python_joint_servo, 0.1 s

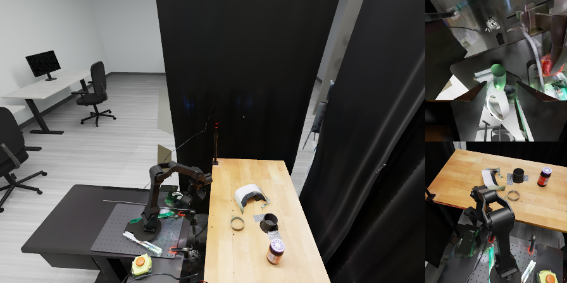R joints 41 107 64 -58 -17 57, 172 217 46, -33 9 -94, -30 -95 1, 40. Camera 426 -616 1076, -10 82 -56, 99 12 0
arm.servo_j([0.718, 1.863, 1.121, -1.020, -0.291, 0.996])
arm.gripper.move(0.040)

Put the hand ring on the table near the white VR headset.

arm.servo_j([0.722, 1.867, 1.121, -1.017, -0.292, 0.995])
arm.gripper.move(0.041)
